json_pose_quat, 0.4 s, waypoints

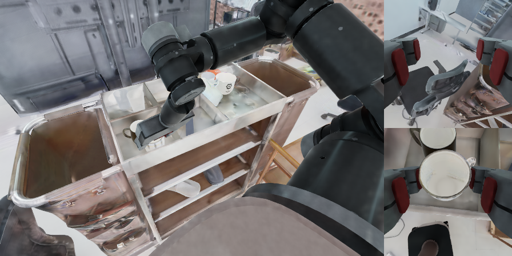R 476 -277 439, 56 -11 -82, -19 -98 -1, 90. L 342 496 709, 94 0 -35, 12 -94 33, 106. Base. Head -45 45. Camera 56 -56 952, 50 -50 -71, -71 -71 1
{"right": {"position": [0.476, -0.277, 0.439], "rotation": [0.026, 0.949, -0.094, 0.300], "gripper": 0.090}, "left": {"position": [0.342, 0.496, 0.709], "rotation": [0.101, 0.809, 0.145, 0.561], "gripper": 0.106}, "base": [0.000, 0.000, 0.000], "head": [-0.788, 0.786]}

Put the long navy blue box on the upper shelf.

{"right": {"position": [0.476, -0.284, 0.540], "rotation": [0.032, 0.946, -0.102, 0.305]}, "left": {"rotation": [0.101, 0.808, 0.146, 0.561]}, "head": [-0.786, 0.786]}
